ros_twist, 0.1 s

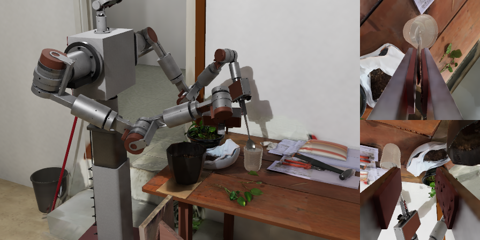R 556 -27 302, -12 66 -75, -98 -18 0, 30. L 569 352 259, 33 -38 -86, 55 -66 51, 3. Camera 944 -1614 940, -32 88 -34, 94 34 0

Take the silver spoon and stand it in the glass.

right_twist: {linear: {x: 0.000, y: 0.000, z: 0.000}, angular: {x: 0.00, y: 0.00, z: 0.00}}
right_gripper: {position: 0.030}
left_twist: {linear: {x: 0.012, y: -0.012, z: -0.055}, angular: {x: -0.08, y: -0.02, z: 0.00}}
left_gripper: {position: 0.000}
